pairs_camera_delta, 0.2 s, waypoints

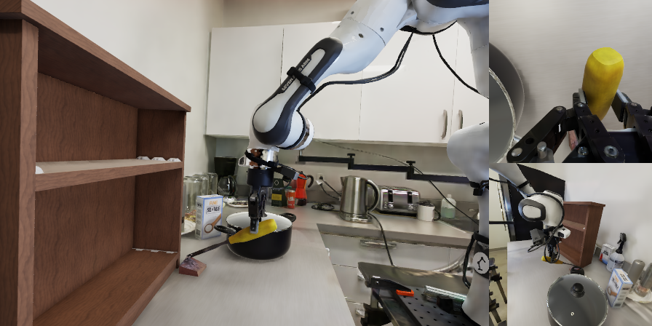R 30 179 652, -9 99 -4, -28 -7 -96, 34. Camera 354, 5 -100 -4

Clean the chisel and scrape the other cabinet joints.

position x=+0 y=+2 z=+0 rotation rx=-0.1 ry=+0.0 rz=-0.1 grip=-34
